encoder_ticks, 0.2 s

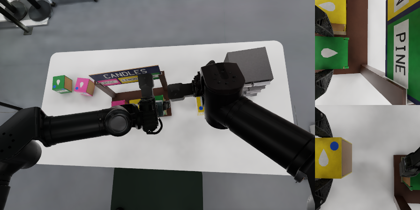R joints -106 -47 122 -97 -24 36 59, 491 -269 127, 0 0 -100, 99 12 0, 70. L joints 97 174 72 -78 147 -2 69, 505 -69 72, 38 5 -93, 13 -99 0, 62. Camera 305 -201 861, 24 16 -96, 4 -99 -15
847,1508,3431,944,1774,2460,2716,70,3157,4029,2872,1159,3721,2029,2830,62

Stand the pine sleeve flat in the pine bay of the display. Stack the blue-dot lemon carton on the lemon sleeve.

847,1508,3431,944,1774,2460,2716,63,3161,4032,2873,1167,3723,2033,2829,77
